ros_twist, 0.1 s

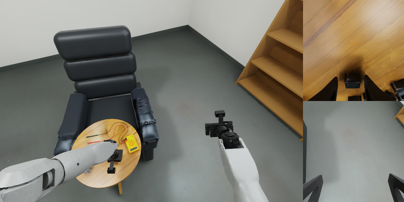R 589 -299 284, 78 -11 -62, 0 -99 17, 89. L 479 289 17, 0 0 -100, 0 100 0, 35. Base. Camera 160 60 1022, 63 0 -78, 0 -100 0

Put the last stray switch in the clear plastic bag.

right_twist: {linear: {x: 0.000, y: 0.000, z: 0.000}, angular: {x: 0.00, y: 0.00, z: 0.00}}
right_gripper: {position: 0.089}
left_twist: {linear: {x: 0.000, y: 0.000, z: 0.000}, angular: {x: 0.00, y: 0.00, z: 0.00}}
left_gripper: {position: 0.003}
cmd_vel: {linear: {x: 0.000, y: 0.000}, angular: {z: 0.00}}
